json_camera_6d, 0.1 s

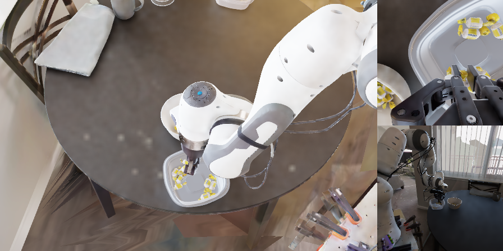R 17 112 1134, -1 52 85, -27 82 -51, 16. Camera 1082, 0 -53 -85
{"arm": {"position": [0.017, 0.112, 1.134], "rotation": [0.962, 0.239, -0.132, -0.273, 0.818, -0.506], "gripper": 0.016}}

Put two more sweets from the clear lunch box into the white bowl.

{"arm": {"position": [0.026, 0.071, 1.081], "rotation": [0.960, 0.236, -0.151, -0.281, 0.811, -0.513], "gripper": 0.000}}
